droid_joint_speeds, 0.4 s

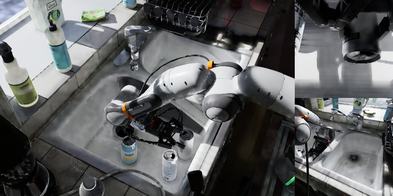R joints 8 77 -3 -53 9 46 6, 406 86 -124, -100 -1 -9, 1 -100 2, 56. Camera 248 707 847, 31 -58 -75, -88 -47 0

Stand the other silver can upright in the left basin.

[-0.01, 0.00, 0.01, 0.00, -0.01, 0.00, 0.00, 0.36]
